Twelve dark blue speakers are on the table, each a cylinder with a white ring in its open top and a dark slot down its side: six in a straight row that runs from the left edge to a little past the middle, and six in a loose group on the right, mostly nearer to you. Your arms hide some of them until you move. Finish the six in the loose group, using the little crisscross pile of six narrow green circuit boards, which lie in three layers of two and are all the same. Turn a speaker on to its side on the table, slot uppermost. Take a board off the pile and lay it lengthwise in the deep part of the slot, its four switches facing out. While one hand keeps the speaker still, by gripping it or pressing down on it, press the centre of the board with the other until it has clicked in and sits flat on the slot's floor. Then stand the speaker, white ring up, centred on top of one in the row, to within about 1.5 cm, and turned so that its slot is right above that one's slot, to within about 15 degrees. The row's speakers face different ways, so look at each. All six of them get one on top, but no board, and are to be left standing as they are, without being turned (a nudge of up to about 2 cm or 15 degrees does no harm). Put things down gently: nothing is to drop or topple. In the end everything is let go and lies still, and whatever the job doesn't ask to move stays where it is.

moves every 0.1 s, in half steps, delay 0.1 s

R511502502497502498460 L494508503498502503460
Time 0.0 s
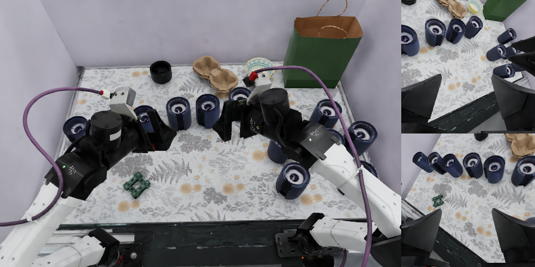C557 R513668367443544570582530548092 L469664357543539581587457475092

R522504502494506494460 L488516509496504507460
R553508505487512487460 L471536518491508516460
R574508509482518483480 L457554526487512522477
R563496507488514486485 L467546517488514521482
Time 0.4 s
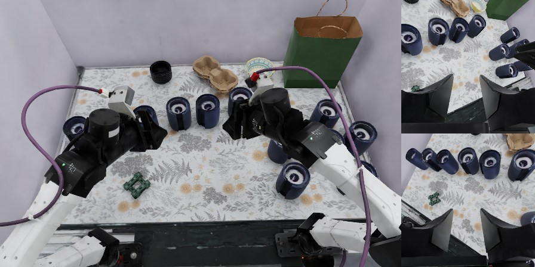C557 R518671368448550570586529543044 L465667359541543581588459477044

R563494503488514486495 L464550509487520522493
R568500498485512482500 L460554504487524522500
R577502499482514480500 L451556508487524522500
R588504501483516478500 L443560506486524524500
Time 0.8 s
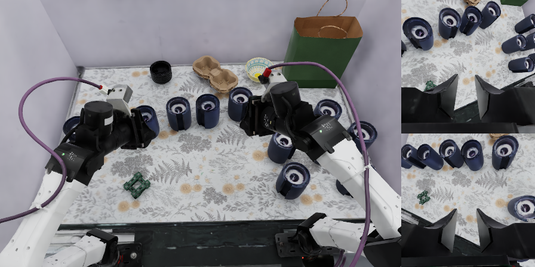C557 R529672369460559570592526531034 L458674363539553575591467476031

R587510493481514477500 L450564498486528524500
R590514488481512477500 L447562495487530522500
R591514487481512477500 L448562490488530521500
R591514484483512478500 L447560487491528520500
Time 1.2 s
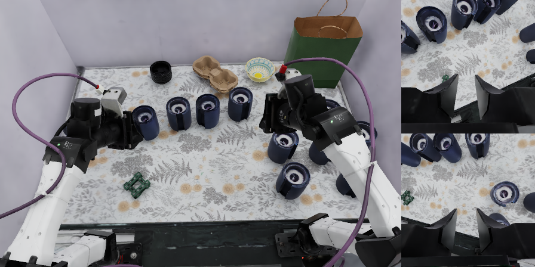C557 R543676370475570567597518517034 L447683364537563568593475473031

R589514483484512479500 L451558485491530520500
R562506485490506485500 L469542486494526515500
R563506484490506485500 L465542484496524514500
R567508481490506485500 L458550480495524516500
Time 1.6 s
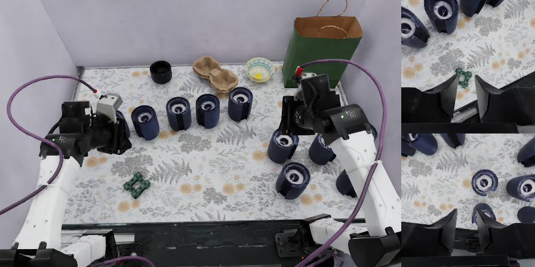C557 R556680368487577562599511507034 L439691364536569562592482466031

R574512481490508485500 L450556478495522516500
R572514480490510485500 L448558474496524519500
R555514477492504486500 L455554474499524518500
R545516475493502489500 L460550474499524518500
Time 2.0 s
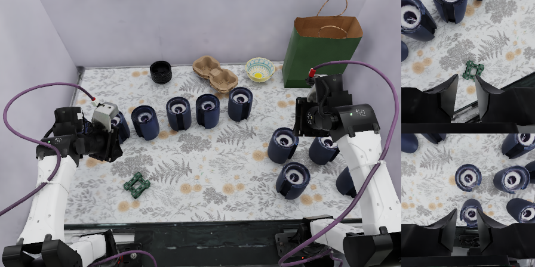C557 R568682366497581559600505499034 L429701361533575557591491460031

R534514478494500490500 L473536479500520512500
R526510483495500492500 L480526483501518510500
R519508488495500492500 L484522484500516507500
R516508489496500495500 L487520483501514505500
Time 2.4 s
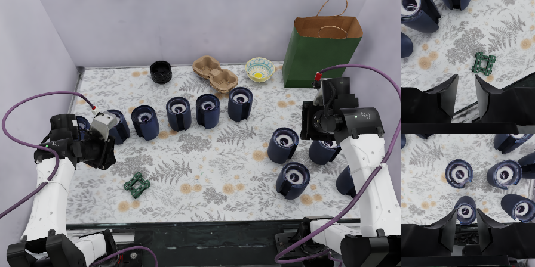C557 R572683364500582557600502497034 L424706359531577555589496455031

R516508489496500495500 L489518484501512503500
R516508489496500495500 L492514486501510503500
R512504491 L497508489502508501500
R508502491 L499506490502508501500
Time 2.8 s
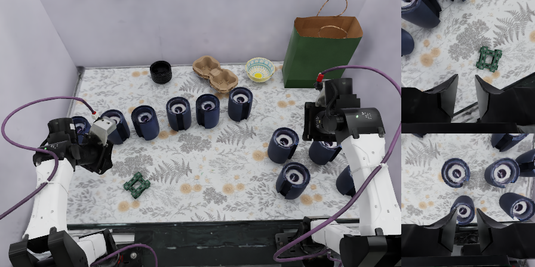C557 R574684364502583556600501496034 L421709357530579553588500452031

R505502491 L497508489502508501500
R505502491 L493508489502506501500
R505502491 L496504491503506499500
R505502491 L500500493503506499500
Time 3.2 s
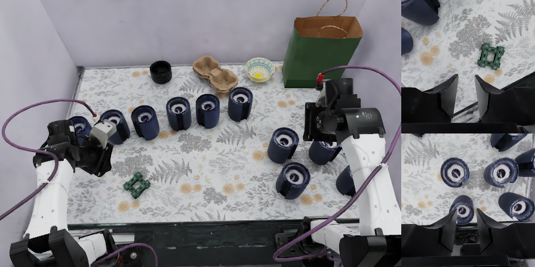C557 R574684364502583556600500496034 L419711356529580552587501451031

R501500494 L505496496504506498500
L506494497504504498500
L506494497
L506494497
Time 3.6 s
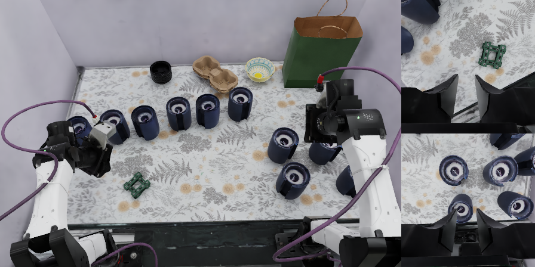C557 R574684363502583555600500497034 L419711356529580552587501450031

L506494497
L505496496
L504500498
hold
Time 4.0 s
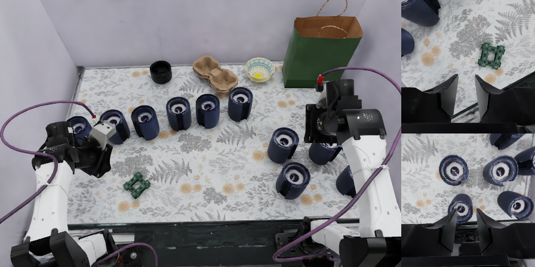C557 R574684363502583555600500497034 L420710356530579554586502449031

hold
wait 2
R501502498499494497500 L506510497494502503500
R500502496496488495500 L514518496490504506500
R497506489492474490500 L532542498480506514500
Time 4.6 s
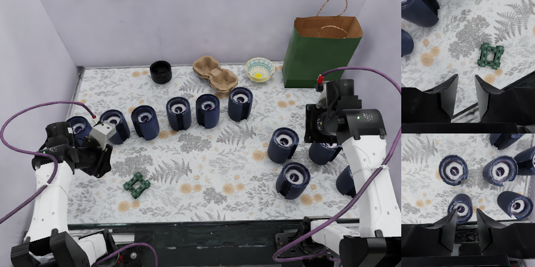C557 R575684362502583555600499498034 L420710355531579553586501448031

R493510484488464488500 L543566498473506521500
R492510486490466489500 L532564498474502520500
R490512485487462490500 L526562506476496525500
R489514484487458490500 L528554516477494531500
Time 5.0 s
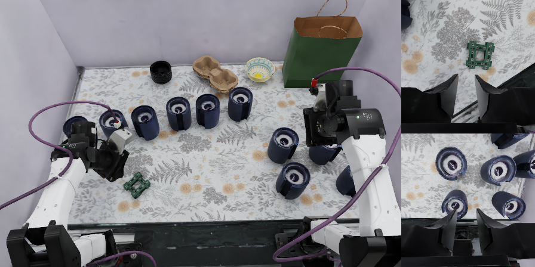C557 R575686361502586552599493509034 L429719353531586539580499440031

R486514485488462493500 L526546520481494528500
R482518483487458490500 L527548518481496528500
R480524479484452488500 L515542525486494527500
R479532476480446486500 L506534529493492524500
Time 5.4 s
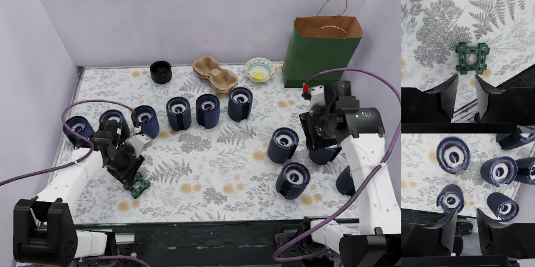C557 R575687359499588548596487526034 L435728352523594524577498436031

R480538472479444485500 L505528531498494520500
R482542468477444484500 L497508533505492515500
R481540466479442485500 L495496532510492511500
R481538466479442485500 L494492529509492508500
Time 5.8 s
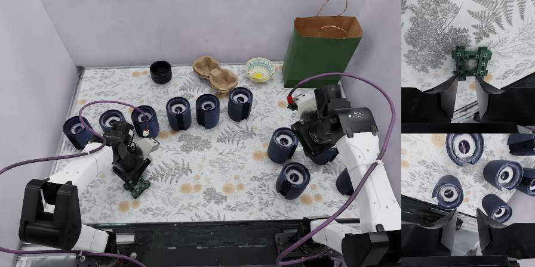C557 R573692355496592539583482552034 L436733352516597519577499436031

R482538464479444485500 L495490527509494508500
R481534461477444484500 L496490526508494507500
R482534459477444484500 L497492524508494507500
R486530457478444482500 L498492522506494506500
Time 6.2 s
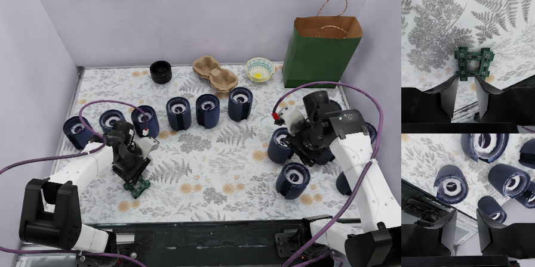C557 R570696351494595529565481573034 L435733353514597520578502437031

R491532455478444482500 L500494516505496503500
R492530454479446481500 L498498508
R495528453479446481500
R495530453479446481500
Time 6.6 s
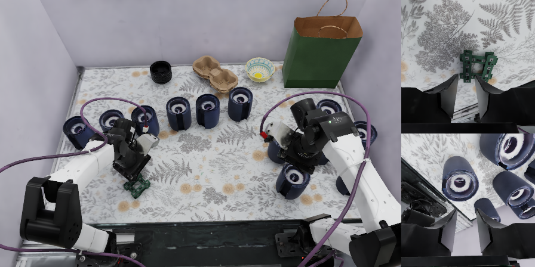C557 R568700347496598521545483588034 L435732355512597523579504439031

R498530452481448482500
R500524461485462486500
R502524469487470487500
R504524474489476491500
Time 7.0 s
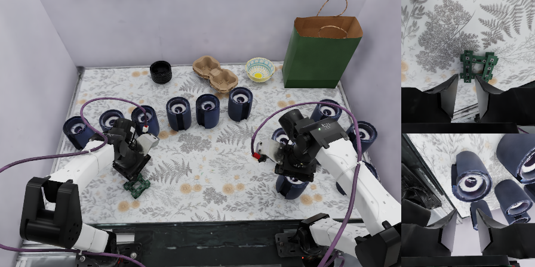C557 R567703342499599514522487597034 L435732355512597523579505439031

R503528476489478491500
R502526478491480492500
R500516484494484494500
R499516490495488497500
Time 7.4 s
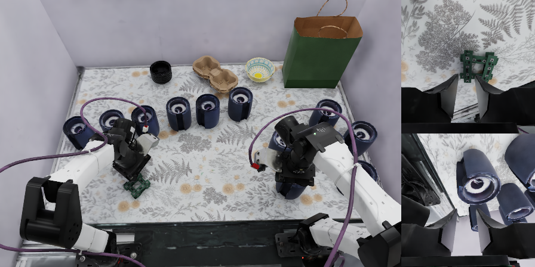C557 R567707339502599510513490599034 L435732355512597523579505439031

R500518493495490497500
R500522493495490497500
R498520492497492498500
R497514494497494498500
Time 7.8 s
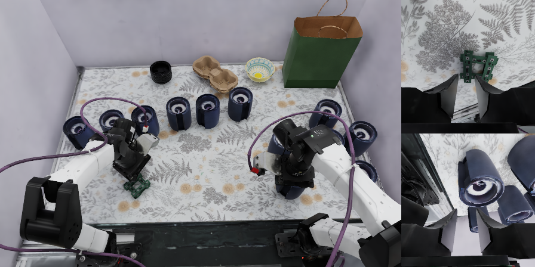C557 R567709339504600509509491599034 L435732355512597523579505439031

R497508494
R499504495
R500504493
R500504493
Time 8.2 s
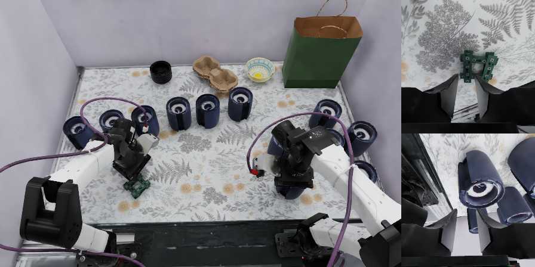C557 R567710339504599509507490599034 L435732355512597523579505439031

R500504493
R500504493
R500502496
R500502496
hold
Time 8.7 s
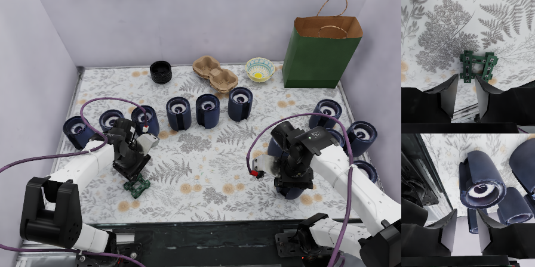C557 R567710338504600509506491599034 L435733355512597523579504439031

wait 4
R502512501
R502524501
R502532501497498498500
R499532506495498497500
R497530510490500497500
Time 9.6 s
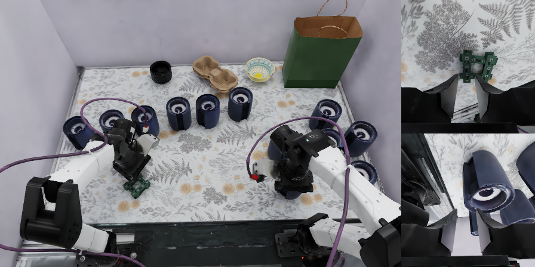C557 R568714337506600505506494600034 L435733355512597523579504439031

R497532510485500494500
R498530508483500493500
R500526504485500494500
R500516504490500497500
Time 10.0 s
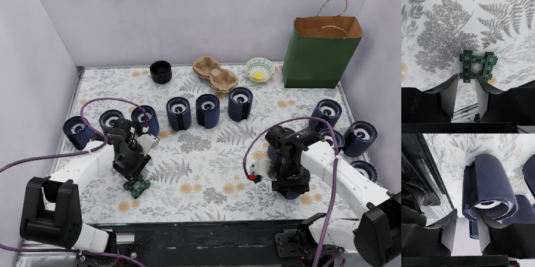C557 R568719338510599497505503600034 L435733355512597523579504439031

R501508503
R501504503
hold
hold
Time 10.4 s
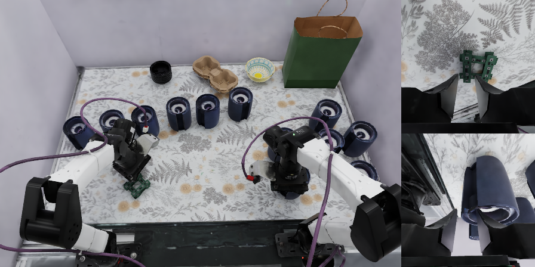C557 R568720338511599495504504600034 L435732355512597523579504439031

hold
R499502502500502500466
R499502502500502500466
R500500500500502500480
R499496497498504499481
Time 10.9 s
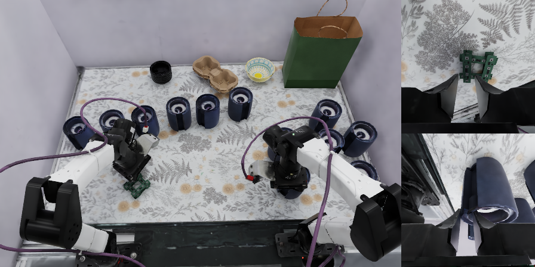C557 R567720338511599496503504600020 L435732355512597523579504439031

R499496497498504499481
R499496497498504499481
R499496497
R499496497
R499480497
R499466497500504500490
R499444497
R499424497
R493414491501510503482
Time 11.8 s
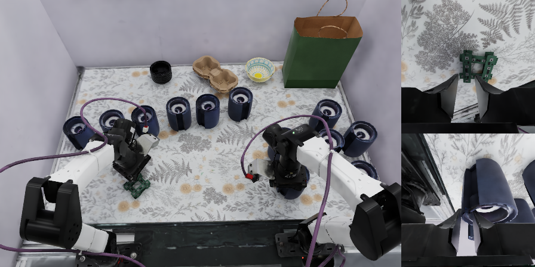C557 R566717338508600495504505600018 L435732355512597523579504439031

R489412487501516503483
R465420481503526511483
R442428477504534516483
R442442477504532516490
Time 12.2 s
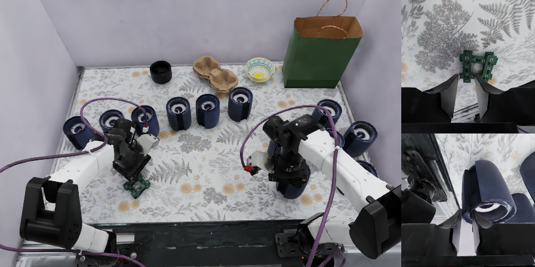C557 R563709337504600493510507599017 L435732355512597523579504439031

R430452477505536519490
R423456480507540520490
R429460486508538518490
R418462493512540523490
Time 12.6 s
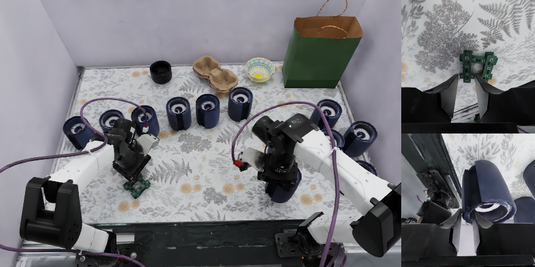C557 R553706332497600491522509597017 L435732355512597523579504439031

R408466502514544527490
R414468508517540526490
R403468515518542532490
R394466519521544536490
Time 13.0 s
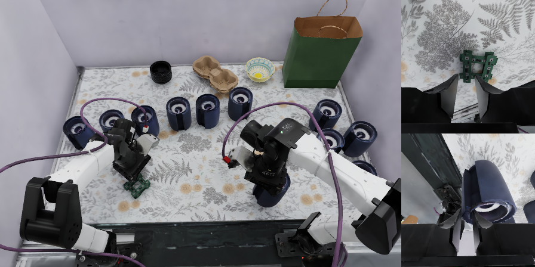C557 R542706329489599494538510592017 L435732355512597523579504439031

R404466520520538533490
R395466524522540538490
R388466529524544542490
R406466530523538537490
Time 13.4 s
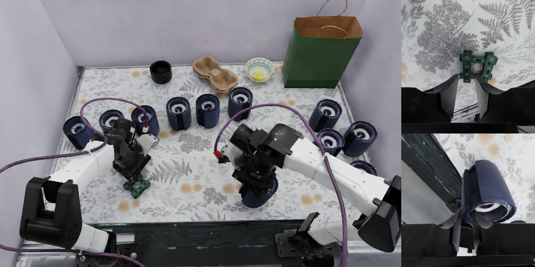C557 R532706329481598500550510586017 L435732355512597523579504439031

R399468533525538540490
R394470538527542544490
R386474540533546547490
R378470542534548553490
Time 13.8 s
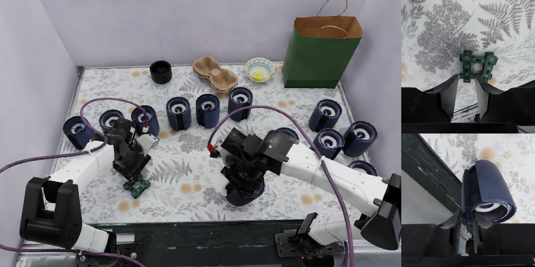C557 R522707329473596509562511577017 L435732355512597523579504439031

R377460548537552559490
R376450557540554563490
R376442561545554566490
R376434561545552569490
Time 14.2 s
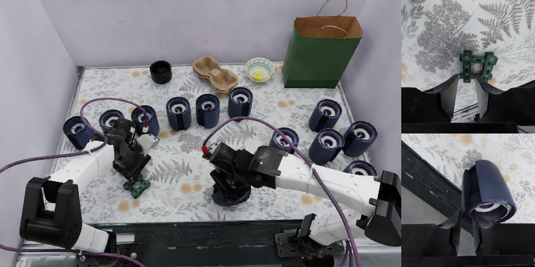C557 R512711329466591522575512565017 L435732355512597523579504439031

R377426562548552572490
R376420564549552575490
R395414564542542567490
R397408565543544569490
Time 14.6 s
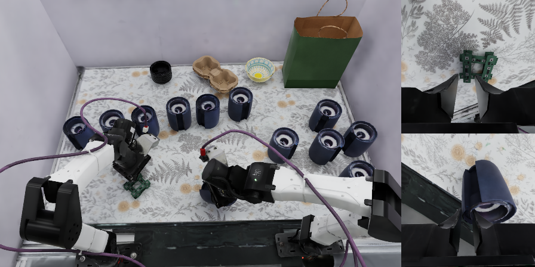C557 R503715330460583539583515553017 L435732355512597523579504439031

R395404564545546573490
R394404561549550575490
R392404557548550580490
R393404555546552583490
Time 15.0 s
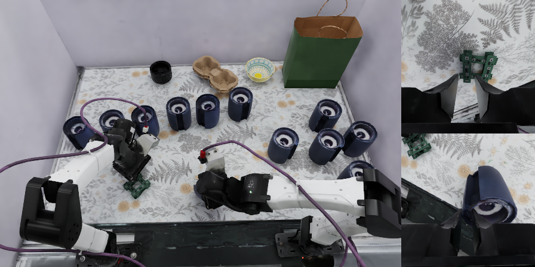C557 R495715333457569558588519543016 L435732355512597523579504439031

R393408551543552588490
R397410541539550591490
R402414533536548593490
R410416526531544593490
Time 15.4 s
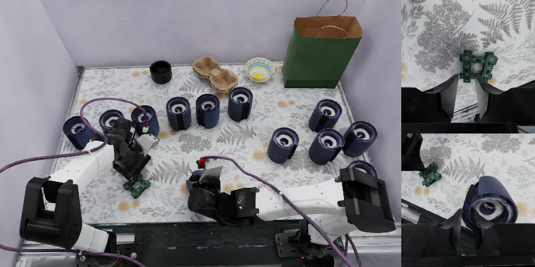C557 R487714337457550575590526534018 L435732355512597523579504439031

R418420521527540592490
R428424516523536590490
R435428508518532587490
R444432504515526581490
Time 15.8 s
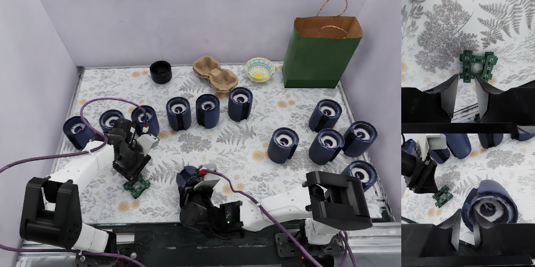C557 R480713340462528588588540526019 L435732355512597523579504439031

R451436501513520577490
R459440499511516572490
R463444497511512567490
R468450495510510562490
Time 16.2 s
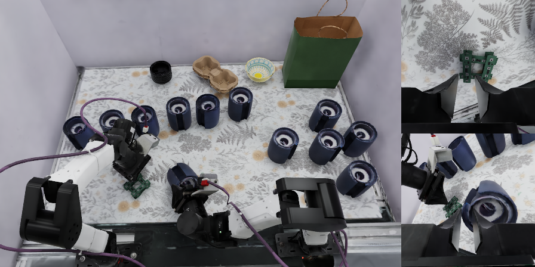C557 R475714340467511594581554522018 L435732355512597523579504439031

R474454496508508558490
R481464496506504550490
R484474495501500542490
R487486495498498536490
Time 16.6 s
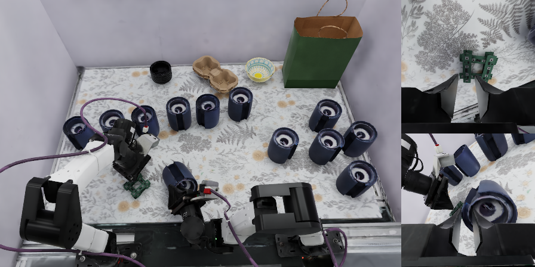C557 R473714341471504596575563521018 L435732355512597523579504439031

R487498495495496527490
R485512494495494525490
R483524493493494519490
R483524493494492515490
